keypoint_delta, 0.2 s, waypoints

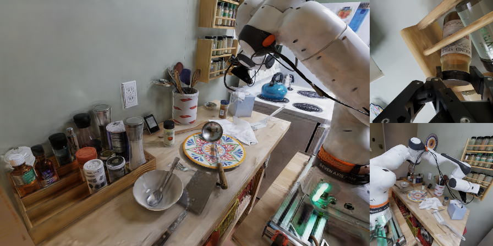R 320 170 1226, -29 17 94, -85 -49 -18, 42. Camera 459, 2 46 89, 100 -5 0

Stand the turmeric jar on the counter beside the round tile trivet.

R518479490466479493534518507
